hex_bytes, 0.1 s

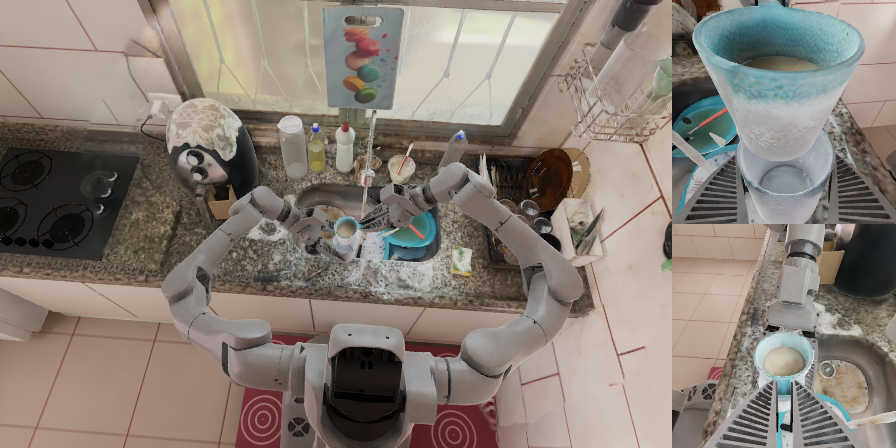R 92 1055 576, -67 74 1, 2 0 100, 14. L 35 1195 574, 78 61 -16, -19 0 -98, 97. Camera 1420, 0 88 48, 100 -1 0

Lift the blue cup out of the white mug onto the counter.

7FA8077FF800800800FFF8008008008008008003DA
